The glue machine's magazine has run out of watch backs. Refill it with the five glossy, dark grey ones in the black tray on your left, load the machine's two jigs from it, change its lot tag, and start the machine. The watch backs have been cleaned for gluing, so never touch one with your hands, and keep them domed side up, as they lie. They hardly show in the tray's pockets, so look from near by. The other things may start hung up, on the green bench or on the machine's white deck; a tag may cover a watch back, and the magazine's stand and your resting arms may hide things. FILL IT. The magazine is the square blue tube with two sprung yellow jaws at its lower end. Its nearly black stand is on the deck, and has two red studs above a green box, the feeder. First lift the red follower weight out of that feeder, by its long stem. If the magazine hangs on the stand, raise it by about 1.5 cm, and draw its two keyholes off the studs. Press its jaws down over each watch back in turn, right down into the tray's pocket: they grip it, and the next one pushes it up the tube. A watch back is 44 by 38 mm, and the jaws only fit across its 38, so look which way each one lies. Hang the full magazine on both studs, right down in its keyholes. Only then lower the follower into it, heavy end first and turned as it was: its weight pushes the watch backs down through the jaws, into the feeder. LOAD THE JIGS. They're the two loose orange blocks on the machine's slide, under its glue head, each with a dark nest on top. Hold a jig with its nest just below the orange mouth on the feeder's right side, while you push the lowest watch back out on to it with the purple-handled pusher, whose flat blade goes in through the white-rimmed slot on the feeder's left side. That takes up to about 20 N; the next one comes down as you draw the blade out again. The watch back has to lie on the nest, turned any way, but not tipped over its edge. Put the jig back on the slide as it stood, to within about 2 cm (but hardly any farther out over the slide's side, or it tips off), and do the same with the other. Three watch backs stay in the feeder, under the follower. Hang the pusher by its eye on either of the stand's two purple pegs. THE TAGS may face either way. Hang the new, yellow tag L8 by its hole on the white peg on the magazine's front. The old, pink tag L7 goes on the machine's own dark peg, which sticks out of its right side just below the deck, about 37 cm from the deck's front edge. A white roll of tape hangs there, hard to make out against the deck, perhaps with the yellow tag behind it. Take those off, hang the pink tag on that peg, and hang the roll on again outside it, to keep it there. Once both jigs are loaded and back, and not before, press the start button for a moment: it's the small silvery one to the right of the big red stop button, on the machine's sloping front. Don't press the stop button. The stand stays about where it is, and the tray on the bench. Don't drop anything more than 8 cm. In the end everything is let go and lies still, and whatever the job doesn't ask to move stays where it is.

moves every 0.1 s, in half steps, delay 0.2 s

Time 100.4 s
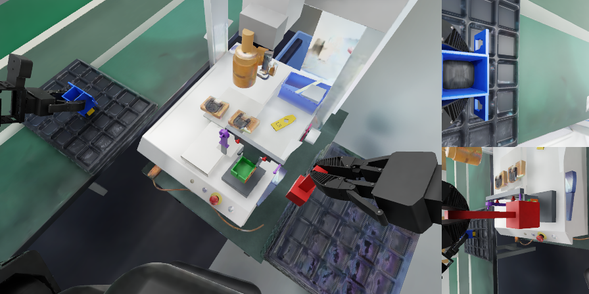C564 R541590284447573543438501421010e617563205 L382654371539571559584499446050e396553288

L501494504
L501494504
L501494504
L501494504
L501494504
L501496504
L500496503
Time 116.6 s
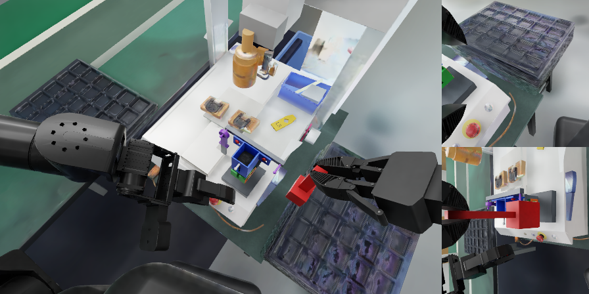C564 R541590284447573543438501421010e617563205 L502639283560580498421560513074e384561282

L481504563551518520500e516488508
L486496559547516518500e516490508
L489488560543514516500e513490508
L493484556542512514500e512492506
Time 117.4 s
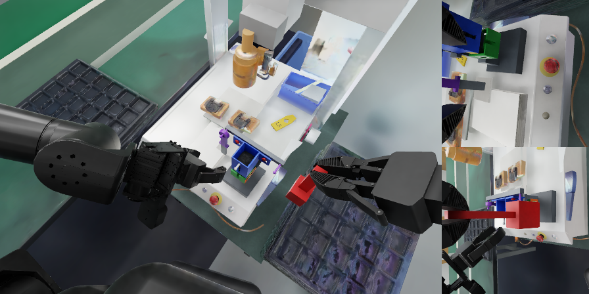C564 R541590284447573543438501421010e617563205 L495638309543580543419513557074e389557285

L501486522516504506500e504496502
L500492510510502503500e504498502
L502496503e501500502
hold
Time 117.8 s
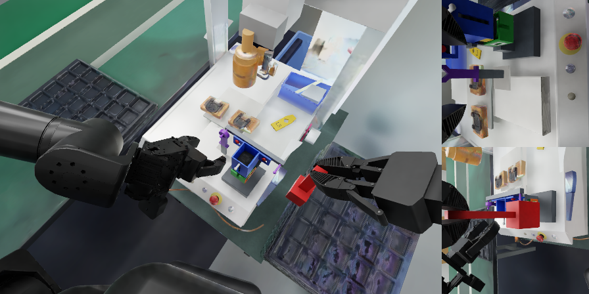C564 R541590284447573543438501421010e617563205 L495634315541574553420501560074e391557286

hold
hold
hold
L507504507500500500490
L516508516500500497490
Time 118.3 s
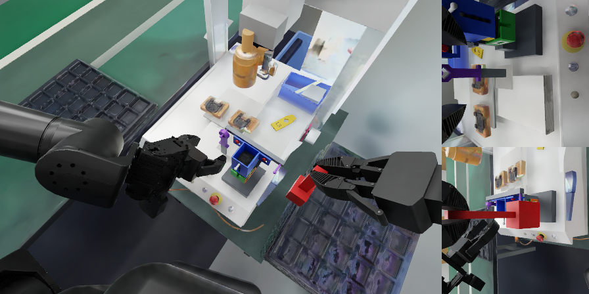C564 R541590284447573543438501421010e617563205 L495634315541574554420500561074e391557286

L519508523500500497492
L513508518
L510508515502500499480
L512512513502500499481
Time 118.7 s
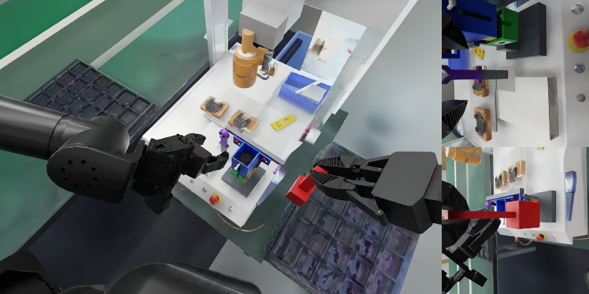C564 R541590284447573543438501421010e617563205 L498635317542573554421501561065e393557287

L509518513500500500468
L508518514498500501477
L507518513498498501485
L508518511500498500494
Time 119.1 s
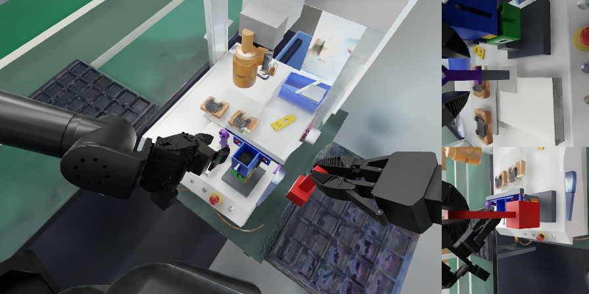C564 R541590284447573543438501421010e617563205 L500638320543572554421501561038e396558290

L508518511
L507518513
L505512511
L503510508
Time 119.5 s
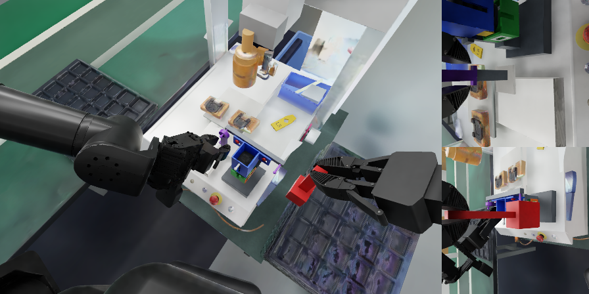C564 R541590284447573543438501421010e617563205 L502641322542572554420501561028e398559291

L502506503500500500479
L501504502500500500479
L500502503500500500484
L500502500498500501492
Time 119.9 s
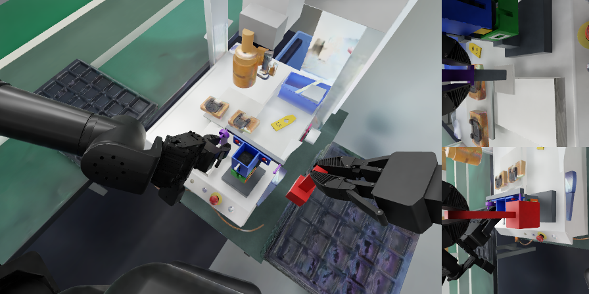C564 R541590284447573543438501421010e617563205 L503642324542572555420501561019e400559292

L500502500498500501492
L499502498500500500492
L499498498
L499494498
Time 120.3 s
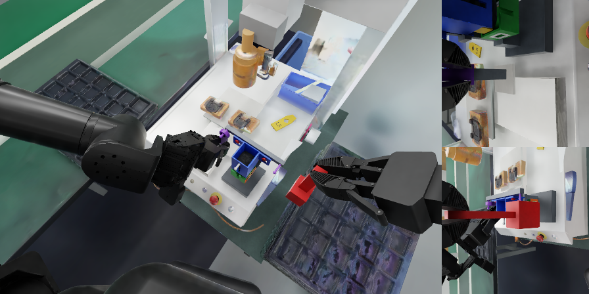C564 R541590284447573543438501421010e617563205 L503642324542573555420501560015e400559292

L502492499
L503488500
L497492495
L493494490
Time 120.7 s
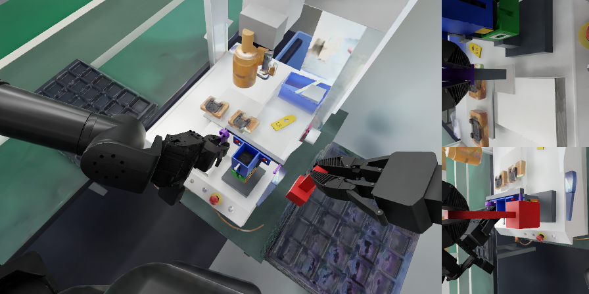C564 R541590284447573543438501421010e617563205 L502642324542573554420501560015e400559292

L492498489
L491498491
L491498491
L491498491
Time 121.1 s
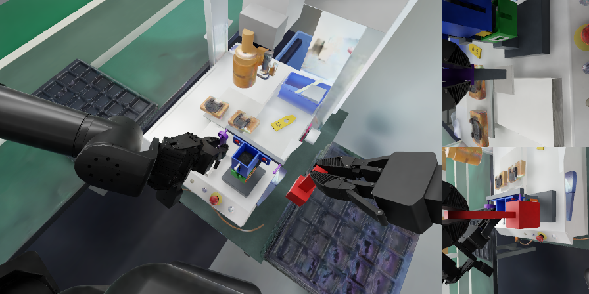C564 R541590284447573543438501421010e617563205 L501641322542573554420501561015e398559291

L493498493
L494498495
L495498493
L495498493
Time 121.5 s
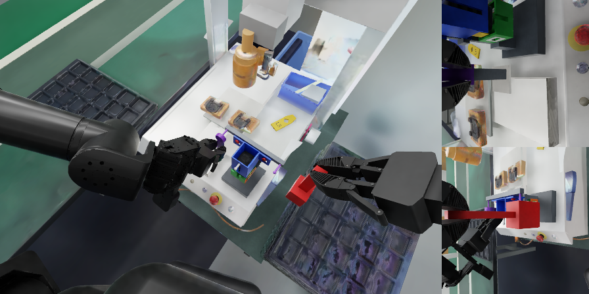C564 R541590284447573543438501421010e617563205 L500641320542573554420501561015e397559291

L495498493
L495498496
L495496496
L495496496
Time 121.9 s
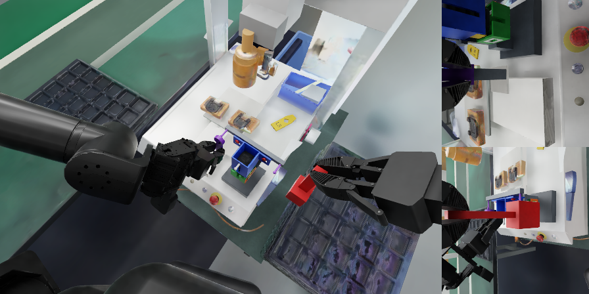C564 R541590284447573543438501421010e617563205 L499641318542573554420501561015e396560290

L495498496
L495498496
L495498496
L495498496
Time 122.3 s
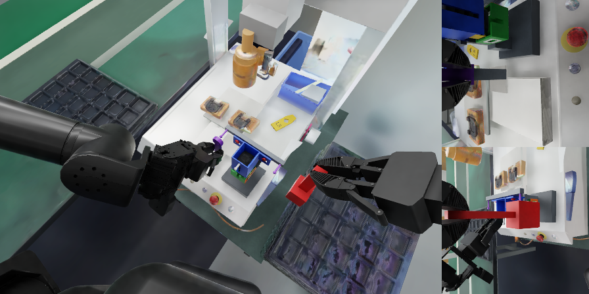C564 R541590284447573543438501421010e617563205 L498641317542573554420501561015e395560289

L495498496
L496496498
hold
hold
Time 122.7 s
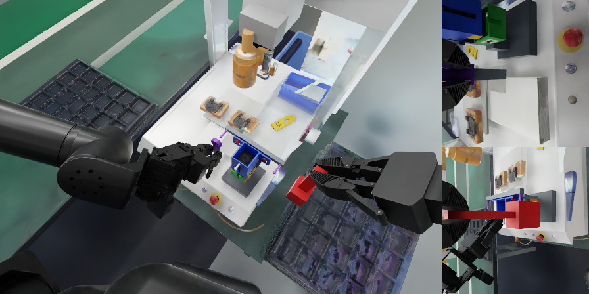C564 R541590284447573543438501421010e617563205 L497641316542573554420501561015e394560289

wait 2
L500500500497498500490e497504500
L496506501489492498490e494516502
L491510501479482498490e491532504
L484514499472474498490e488548504
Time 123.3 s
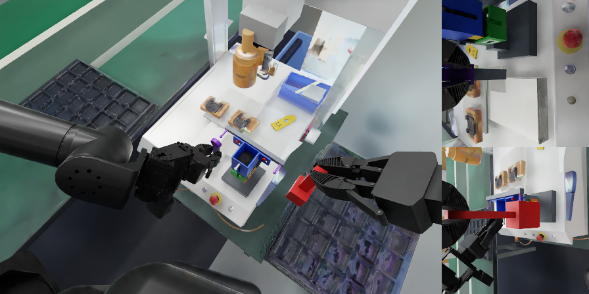C564 R541590284447573543438501421010e617563205 L497641316541574553420502559015e393561289

L483514493463470497490e484558502
L476514487458468496490e480562497
L472508485455468495490e477560492
L470504479453470497490e476556487
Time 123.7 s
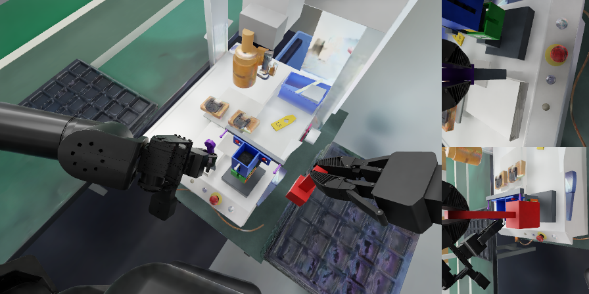C564 R541590284447573543438501421010e617563205 L493644314533585542410514541015e390570289

L472498481458474496490e477550485
L473494483463478497490e478540483
L476494487470484497490e482528486
L485494493483490497490e487518489
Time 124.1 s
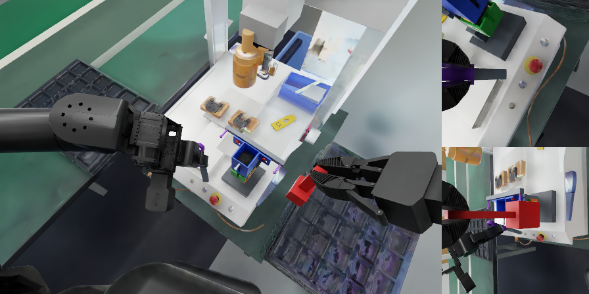C564 R541590284447573543438501421010e617563205 L486645310528594519405525516015e385580286

L494498499494496499490e494508495
hold
hold
hold
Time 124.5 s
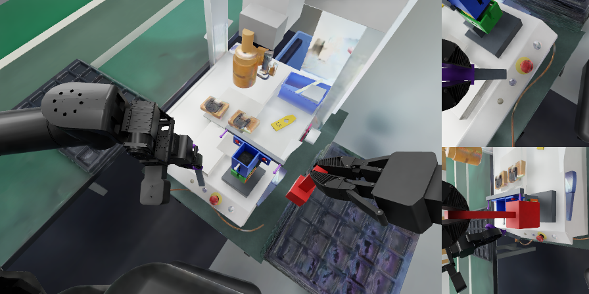C564 R541590284447573543438501421010e617563205 L484644308528595511404527508015e383584285

hold
L505498507497496500490e502504503
L512496523493488497490e511514509
L521496544485476496490e524528517
L529498558475466493490e537544525
L536500565464460491490e547560525
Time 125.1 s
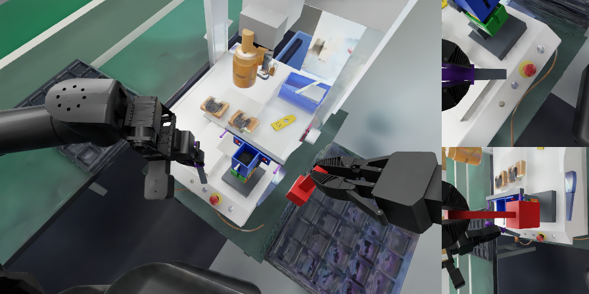C564 R541590284447573543438501421010e617563205 L485644311528595509404528501015e386586286

L537508562453454489490e554574520
L534516552442450485490e554586510
L524528537433450482490e550594498
L515536524427452481490e547596486
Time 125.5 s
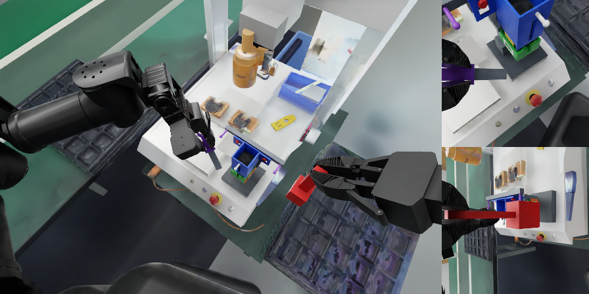C564 R541590284447573543438501421010e617563205 L493644323534594492411529465015e395598290

L505542511427456483490e544588479
L498542501434464483490e536576474
L496534498448474486490e524558475
L496522498466484490490e516536484
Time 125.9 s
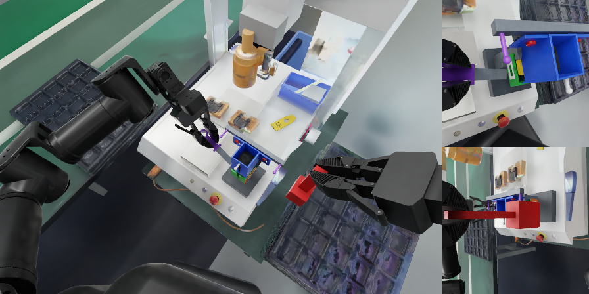C564 R541590284447573543438501421010e617563205 L495651327552576462431512429015e404615288

L499508498485492496490e507514493
hold
hold
hold
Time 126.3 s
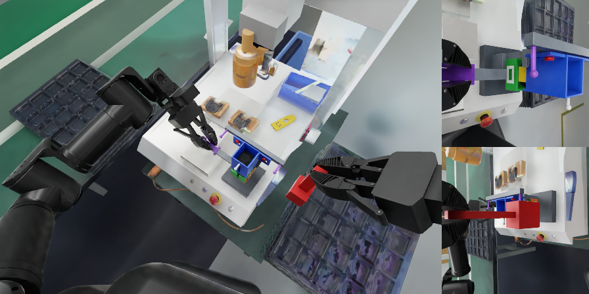C564 R541590284447573543438501421010e617563205 L495655327560564453439500421015e407622285

hold
R490498514e498496514
R465496547e490486554
R432496583501498502490e473474600
R404504603e457474626
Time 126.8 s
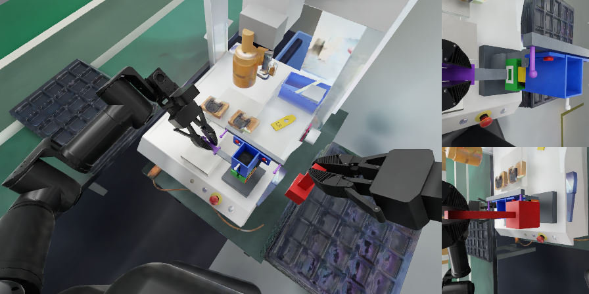C564 R541590285447573543438501421010e617563206 L495654327560564453439500421015e407622285

R394514603e444478631
R401520585e441486611
R435518554e458494572
R473510521e481498528
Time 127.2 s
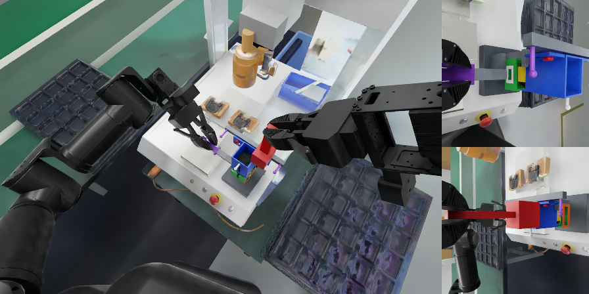C564 R521591306446572543439502421010e608558231 L495654327560564453439500421015e407622285

R495502506
hold
hold
hold
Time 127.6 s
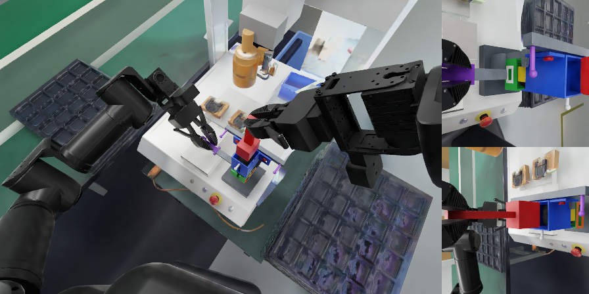C564 R515593311446573542439501421010e604557238 L495654327560564453439500421015e407622285

R500502500
R499506498
R499508498497500500490
R499510498
R500510500
R500510500
R502510499
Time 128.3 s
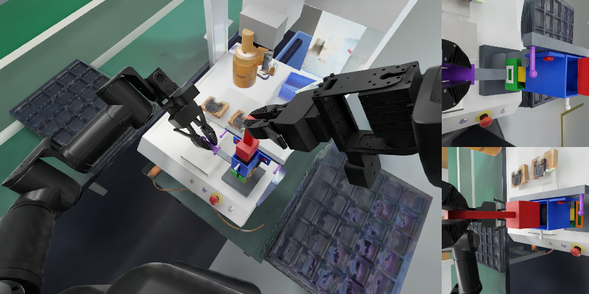C564 R515594311446573542439500421010e604557239 L495654327560564453439500421015e407622285

R500508497
R502508499
R502508499
R502508499
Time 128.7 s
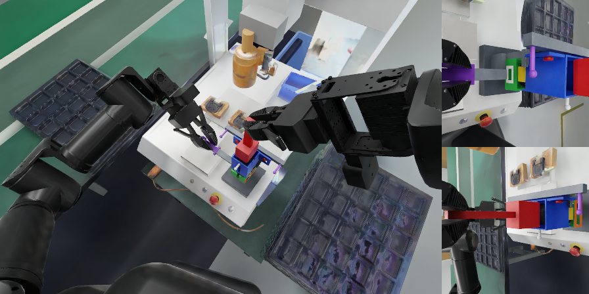C564 R515595311446573542439500421010e604558239 L495654327560564453439500421015e407622285

R500508500
R500508500
R502508499
R502508499
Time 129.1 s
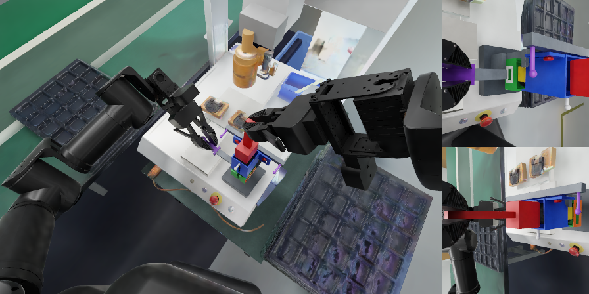C564 R515596311446573542439500421010e604558239 L495654327560564453439500421015e407622285

R503508500
R503508500
R502508499
R500506497
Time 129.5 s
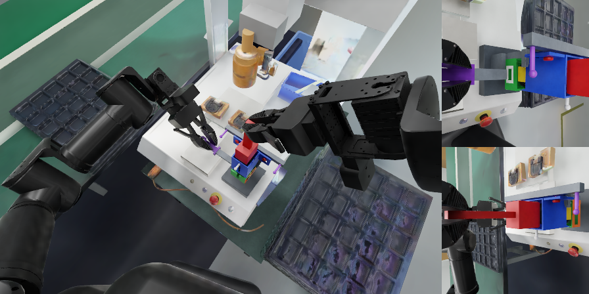C564 R515597311446573542439500421010e604559238 L495654327560564453439500421015e407622285

R502504499
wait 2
R500510500
R500518500
R502524499
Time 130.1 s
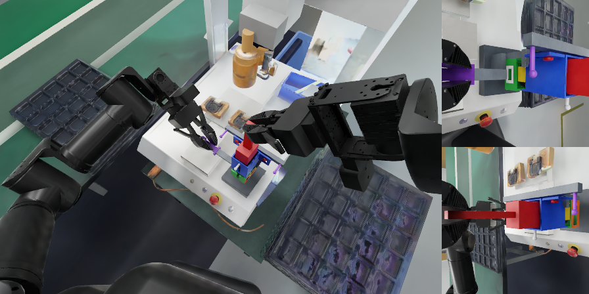C564 R515598311446573542439500421010e605560238 L495654327560564453439500421015e407622285

R502524499
R502514499
R502512499
R500514500
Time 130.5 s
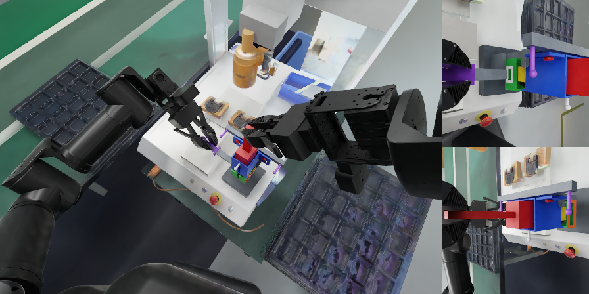C564 R515602311446573542439500421010e605562238 L495654327560564453439500421015e407622285

R500512500
R502510499
R502514499
R502514499
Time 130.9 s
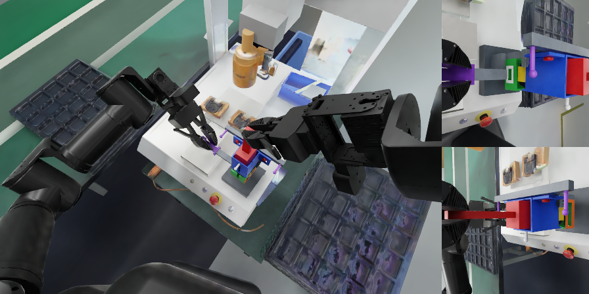C564 R515604311446573542439500421010e606563238 L495654327560564453439500421015e407622285

R502516496
R500514497
R502516499
R502512499
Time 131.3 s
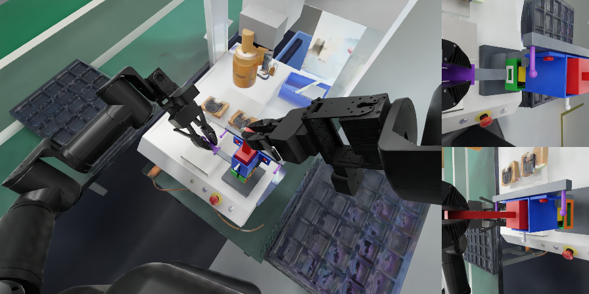C564 R515605311446573542439500421010e606564238 L495654327560564453439500421015e407622285

R502512496
R502512496
R502514499
R502510499
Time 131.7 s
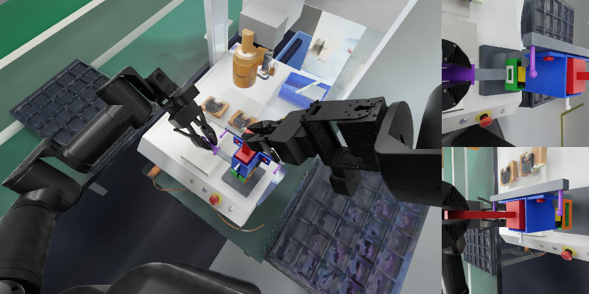C564 R515607311446573542439500421010e606564238 L495654327560564453439500421015e407622285

R500512497
R502510499
R502510499
R502510499
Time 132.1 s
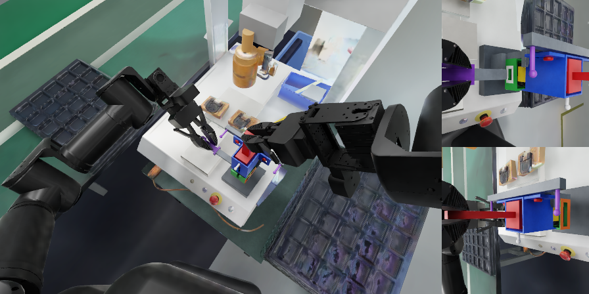C564 R515608311446573542439500421010e607565238 L495654327560564453439500421015e407622285

R503512498
R503512498
R503510498
R502508499
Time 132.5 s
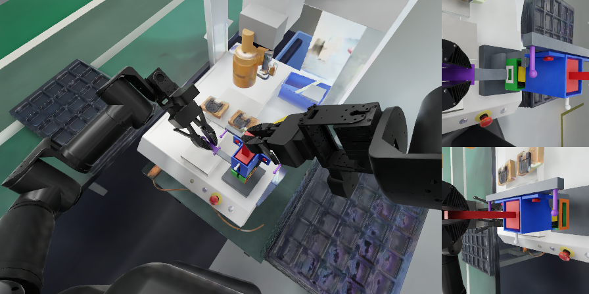C564 R515609311446573542439500421010e607566238 L495654327560564453439500421015e407622285

R500508497
R500504497
R502502499
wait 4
R502500499
hold
R502500499500500500520
R499500498500500500520
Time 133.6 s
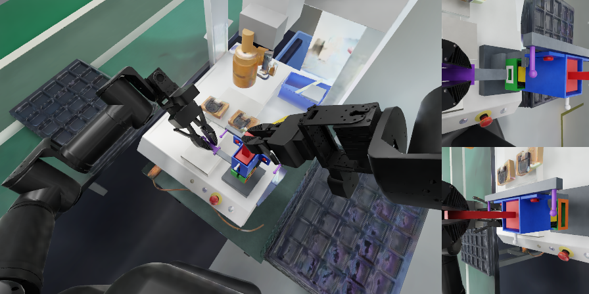C564 R516610311446573542439500421010e607566238 L495654327560564453439500421015e407622285

R499498498500500500518
R497496500501500502508
R498496501
hold
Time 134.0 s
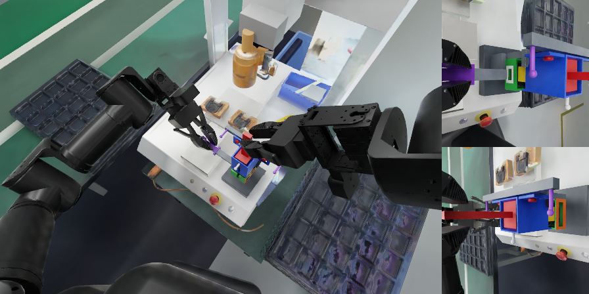C564 R516610311446573542439500421028e607566238 L495654327560564453439500421015e407622285

hold
hold
R507490495500500500530
R513482491500500500530
R515476487500500500524
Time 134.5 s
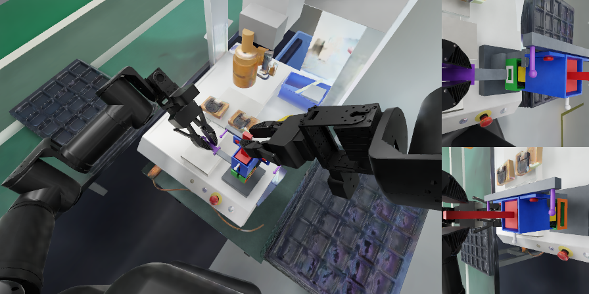C564 R516610311446573542439500421032e607566237 L495654327560564453439500421015e407622285

R515476487500500500509
R515476487
R515476487
R512478489
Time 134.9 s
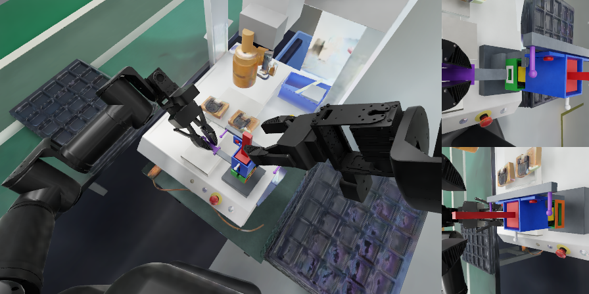C564 R519606308446573542439500421059e608564234 L495654327560564453439500421015e407622285

R507488495
R502496499
hold
hold
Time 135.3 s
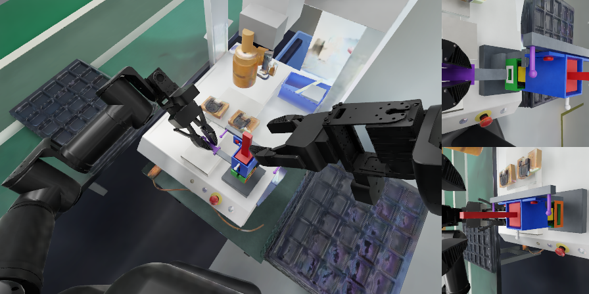C564 R521603307446573542439500421059e609563232 L495654327560564453439500421015e407622285

R492498506497500507500e500506503
R473498524491498521500e496522518
R453498551483496542500e491548536
R445502574479496557500e484574546
R455510591477498568500e479592547
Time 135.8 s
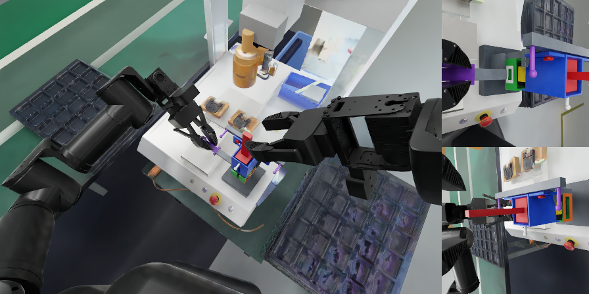C564 R517602310437568538441490420059e608567235 L495654327560564453439500421015e407622285

R471524597478500570500e475604540
R495542592481502563500e470608531
R510554576485504555500e470602519
R519556558489506543500e474584509
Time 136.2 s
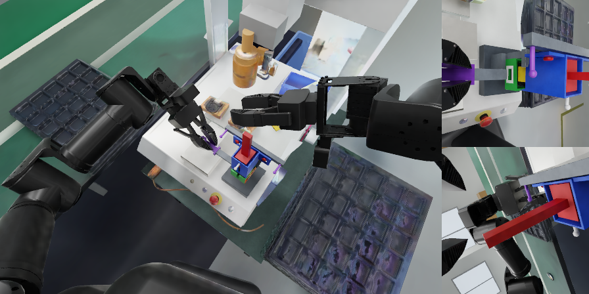C564 R508603327411537528457455422059e604584243 L495654327560564453439500421015e407622285

R516544533493504525500e482552503
R507518513497502510500e491522501
R501502504
hold
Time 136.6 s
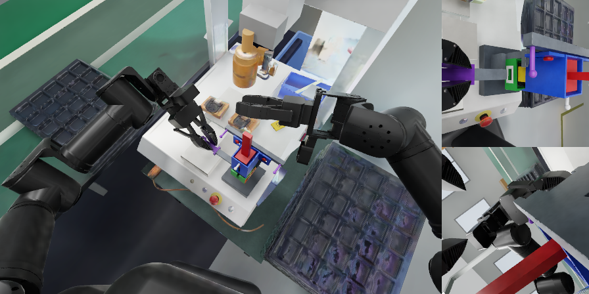C564 R511612336405515528469440426059e600598245 L495654327560564453439500421015e407622285

hold
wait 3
R497516512502502496500e493500507
R487556536506504484500e479500525
R475604565511506467500e458498545
